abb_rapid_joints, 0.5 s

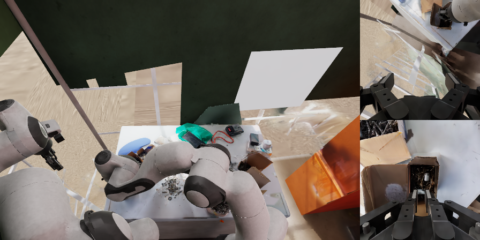R joints 43 36 23 -102 -19 134 86, 296 351 90, 0 1 -100, -83 -56 -1, 13. L joints 21 -25 21 -128 9 104 43, 300 549 388, 0 0 -100, -77 -64 0, 85. Camera -90 60 1120, 63 -3 -77, -3 -100 2
T_ROB_R: MoveAbsJ [42.6,35.8,23.0,-101.8,-18.6,134.4,85.7], vmax, fine, tool0;
T_ROB_R: g_MoveTo 12.5;
T_ROB_L: MoveAbsJ [21.5,-25.0,20.9,-128.1,8.8,104.1,43.5], vmax, fine, tool0;
T_ROB_L: g_MoveTo 84.9;

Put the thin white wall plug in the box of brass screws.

T_ROB_R: MoveAbsJ [42.4,35.1,23.2,-102.4,-18.5,134.0,85.6], vmax, fine, tool0;
T_ROB_R: g_MoveTo 0.5;
